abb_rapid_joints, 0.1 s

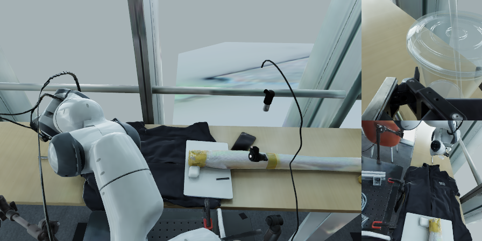R joints 31 68 19 -60 129 172 25, 653 596 125, 50 74 -46, 83 -56 0, 75. Camera -135 -38 978, 71 4 -70, 5 -100 0
MoveAbsJ [30.7,67.9,19.3,-59.6,128.6,171.7,25.5], vmax, fine, tool0;
g_MoveTo 74.7;

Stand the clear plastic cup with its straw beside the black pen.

MoveAbsJ [32.3,75.2,17.7,-52.5,129.6,168.7,25.0], vmax, fine, tool0;
g_MoveTo 35.3;
